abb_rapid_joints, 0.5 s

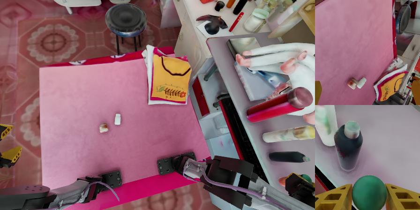R joints -131 91 107 -89 -48 -85, -104 -498 325, 44 -63 -64, -68 -70 22, 30. L joints 66 100 88 -84 49 3, 235 408 204, 66 -37 -65, 61 -25 75, 93. Camera 87 -19 776, 29 -17 -94, -22 -97 11
T_ROB_R: MoveAbsJ [-131.1,91.3,106.6,-88.6,-48.5,-84.9], vmax, fine, tool0;
T_ROB_R: g_MoveTo 30.4;
T_ROB_L: MoveAbsJ [65.6,99.6,87.9,-84.4,48.8,3.2], vmax, fine, tool0;
T_ROB_L: g_MoveTo 93.0;

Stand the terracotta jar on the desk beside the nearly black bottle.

T_ROB_R: MoveAbsJ [-130.8,95.5,104.3,-82.2,-56.6,-69.4], vmax, fine, tool0;
T_ROB_R: g_MoveTo 0.0;
